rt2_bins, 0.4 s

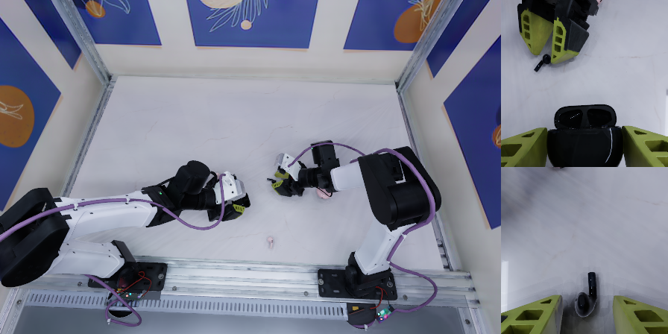R 299 -95 14, 19 80 -57, 97 -24 -1, 36. L 198 16 84, 27 -75 -60, -96 -29 -7, 50. Camera -132 -38 836, 50 3 -86, 4 -100 -1

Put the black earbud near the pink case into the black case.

0 128 128 128 128 128 128 195 128 128 128 126 128 128 134
